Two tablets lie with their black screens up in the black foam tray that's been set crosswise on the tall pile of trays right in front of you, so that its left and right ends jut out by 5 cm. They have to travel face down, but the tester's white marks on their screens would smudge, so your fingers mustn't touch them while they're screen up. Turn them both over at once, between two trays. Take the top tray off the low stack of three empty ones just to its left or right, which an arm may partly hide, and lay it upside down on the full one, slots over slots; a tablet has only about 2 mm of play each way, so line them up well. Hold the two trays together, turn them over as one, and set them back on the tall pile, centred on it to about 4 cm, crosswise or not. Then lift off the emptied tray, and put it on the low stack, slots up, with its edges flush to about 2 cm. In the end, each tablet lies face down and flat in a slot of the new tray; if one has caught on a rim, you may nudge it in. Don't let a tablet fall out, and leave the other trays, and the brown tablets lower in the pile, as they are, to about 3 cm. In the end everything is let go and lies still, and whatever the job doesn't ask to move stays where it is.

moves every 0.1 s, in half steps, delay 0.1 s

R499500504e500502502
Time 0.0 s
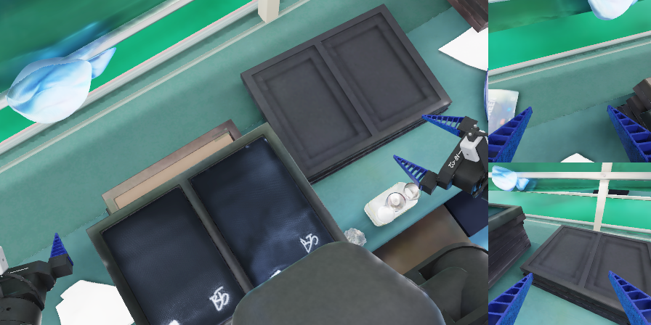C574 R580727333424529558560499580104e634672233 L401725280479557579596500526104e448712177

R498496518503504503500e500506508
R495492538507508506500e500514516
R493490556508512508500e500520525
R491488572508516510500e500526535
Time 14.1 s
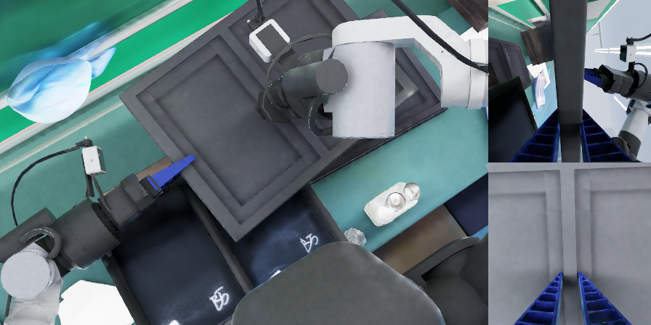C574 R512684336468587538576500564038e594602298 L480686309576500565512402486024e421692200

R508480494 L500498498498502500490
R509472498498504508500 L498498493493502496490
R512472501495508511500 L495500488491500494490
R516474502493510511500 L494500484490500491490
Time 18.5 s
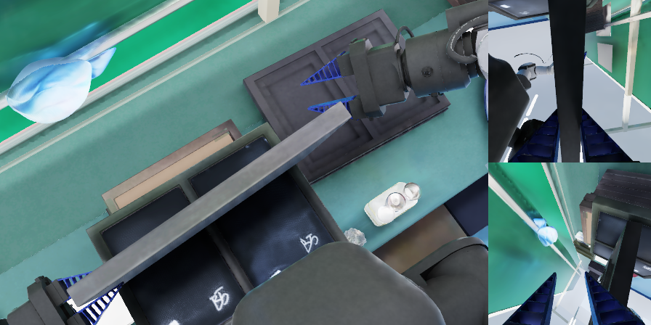C574 R525685334416554501529548417040e632651288 L455680261582502558443493582024e420668161

R510522486463512510506 L496496483478500482490
R510524486463512508507 L497500485476500482490
R510526484461512507505 L499504485474502481490
R508524483461510507507 L499508487473502483490e507514496
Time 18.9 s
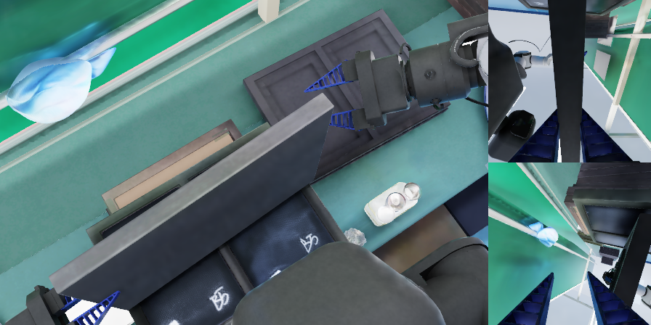C574 R527690331412548496518525405049e633655286 L454680259582501557443515581024e422670159

R510526484462508505505 L498510489473502483490e512524495
R510524486462508505506 L497506495478500482490
R507522487464508506500 L499510496477500484490
R508522485464506504506 L501514496475500484490
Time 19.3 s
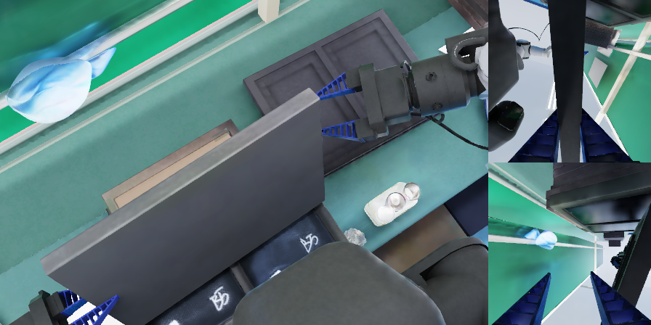C574 R528694328410543490512502401056e633657285 L454681257582502557446534577024e423671159

R508520485464504504505 L500516498475500484490e506518501
R508520485462504503507 L500518500474502481490e507526504
R508522485461506501505 L498516501476502482490
R508522485459504500506 L500520502475500484490
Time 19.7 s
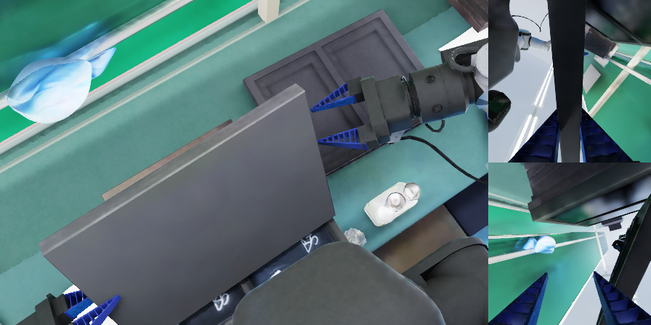C574 R530699325409537482509475403064e632659286 L454685257583502556452554569024e423673159

R508522485459502500500 L500522500475500484490
R507522487461502501506 L500524500476500482490e506518501
R507520487463502499500e493530504 L500524500475500484490e508524502
R505520487463500499505e491534504 L500522500477500484490
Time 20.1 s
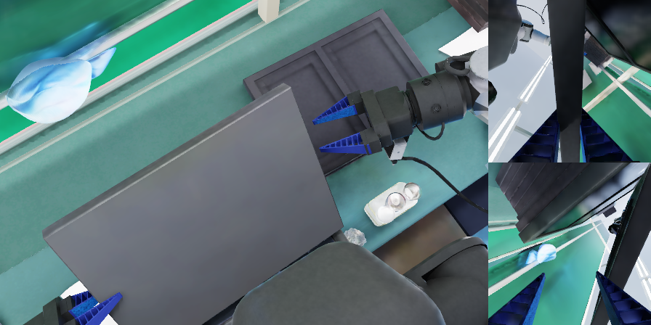C574 R532703322408531474506448415071e631662288 L454690257583502556460571557024e423673159

R505520487465500500500 L500524500477500484490
R503520486463500499500 L500528498475500484490
R504520484462498497500 L500528500475500484490
R502520484464496497500 L500528500477500484490e505518505
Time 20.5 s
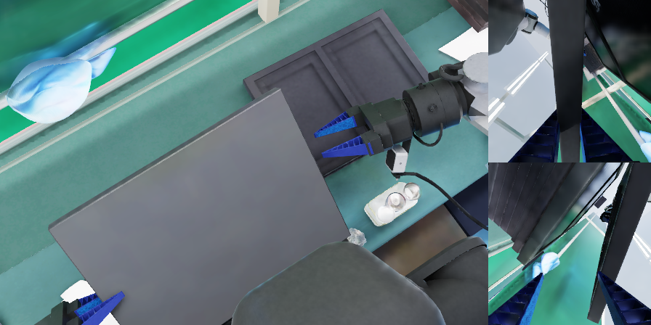C574 R533708319409524467505427432075e629667289 L454695257583502556468584544024e423675160

R502520484466498498500e485538503 L500528500479500485490e507522504
R502520484467498498500e486538499 L500526500481500485490
R501518486470496497500 L502526500480500487490
R499510494482496498500 L502516499487500493490
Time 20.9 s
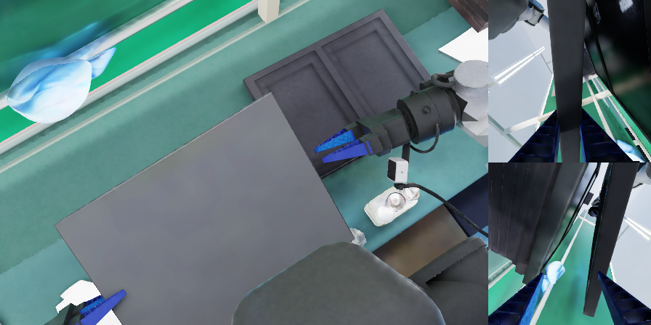C574 R534712316410517460505412452075e626673290 L454701257583502556478593530024e424678161

R499510494486498499500 L500514500489500493490
R500512490480498497500 L500518500486500490490e505516503
R501512488480496497500 L502516499488500491490e508518502
R500510490482496498500e488524499 L500512498492500492490
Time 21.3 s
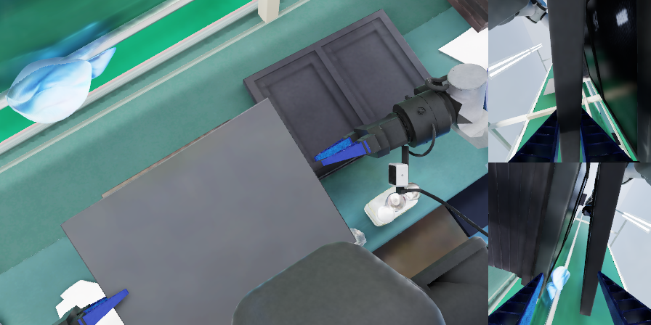C574 R534715314411514456503407464075e624676291 L454704257583502556483596521024e424679162

R500510492484496498500e488526499 L500514498489500493490
R499508494485498501500 L502516499489500493490
R499506494488498499500 L502512500491500494490
R500508492486498499500 L500512500491502494490
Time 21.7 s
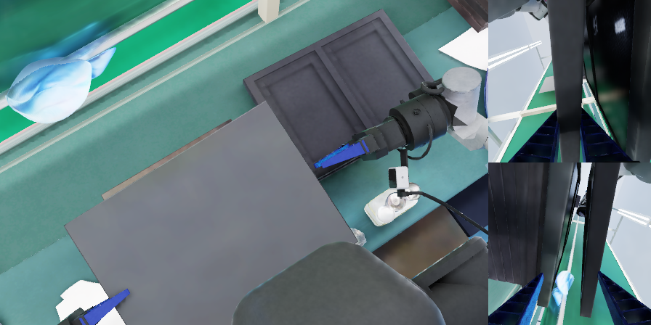C574 R534717312412510453502403475075e622680291 L454707257583502556488598514024e424680162

R499506494488496499500 L500510500493502494490
R499506494490496500500 L502510500493500494490
R499504496490498498500 L502510499493500496490
R499506494490498498500 L502508499493500496490
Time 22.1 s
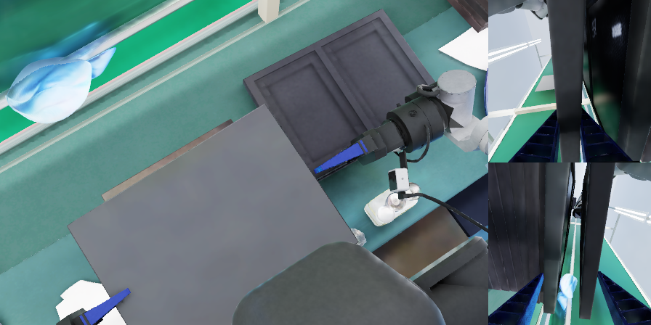C574 R534719311413507450501401484075e620682292 L454709257583502556492599509024e424681163

R499504496492498500500 L500508498495500497490e506512501
R499502498 L500506500e505512503
R501502496494498499500 L500504500497500497490
R501504494492496498500 L500506498495502495490
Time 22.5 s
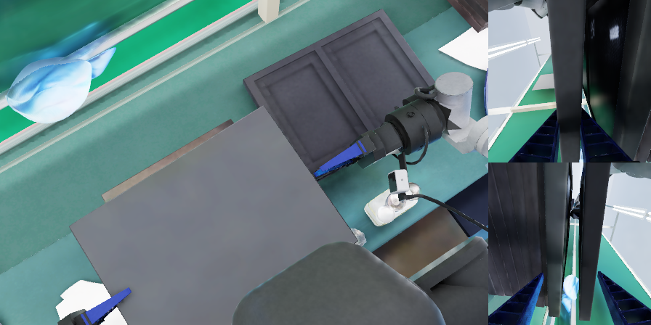C574 R534720310414505449500401489075e619683292 L454710257582502557493600506024e425682163

R499504496492496498500 L500508498493502494490
R499504496492498498500 L502508500495500495490
R499504494492498500500 L502506500495500497490
R499506494492498500500 L502506500495500497490
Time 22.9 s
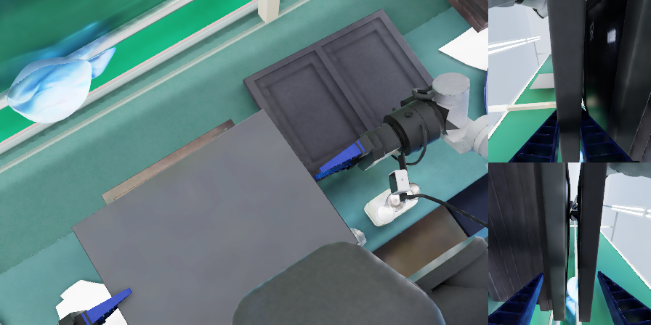C574 R535721309415504448499400495075e618684293 L454712257583502556496600502024e425683164

R499504496492498500500 L500506500495500497490
R499502498494498499500 L500506500495500497490
hold
hold
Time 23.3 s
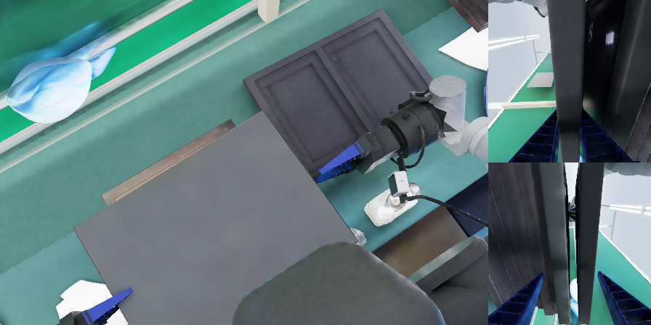C574 R534722309415502447498400499075e617685293 L454713257583502556498600498024e425683164

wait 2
L500502500
L500504500500504500490
L502506500501504502490
L502508500501504502490
L502508500
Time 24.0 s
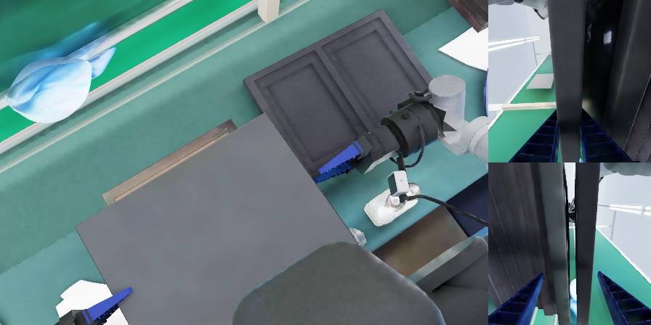C574 R534722309416502446498400499075e617685293 L454714257584503555498600498024e424683165

L502506500500504502490
L502504499
hold
hold
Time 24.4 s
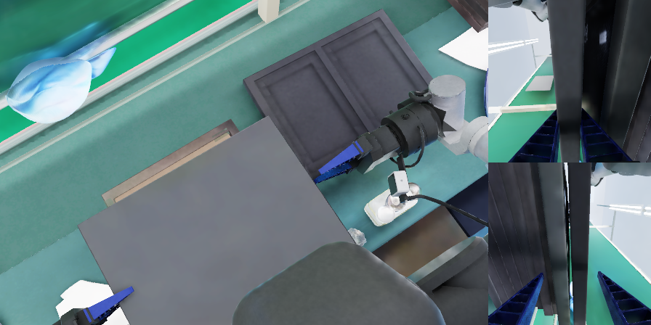C574 R534722309416502446498400499075e617686293 L454715258584504554497600498024e424684166

hold
R479506487e499506496
R438512460e499516487
R428512450e500518484
R461502466e500510492
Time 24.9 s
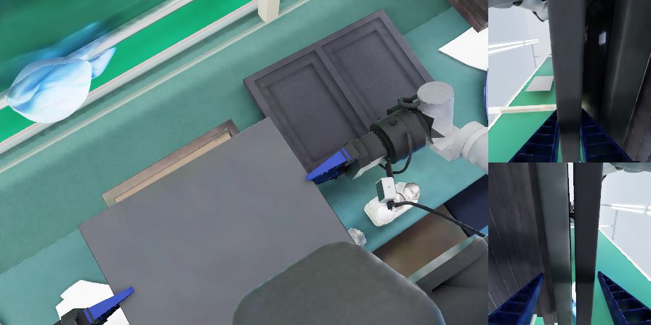C574 R527723304415502447498400499075e617687292 L454715258585504553497600498024e424684166

R490500489
hold
hold
hold
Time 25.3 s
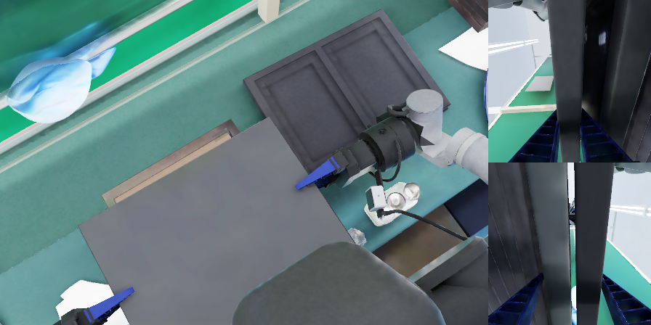C574 R524723302416501446499400499075e617688291 L454715257585504553497600498024e424684166

R502502500500500500460
R502502500500500500460
R500500500500500500468
R500502502500500500481
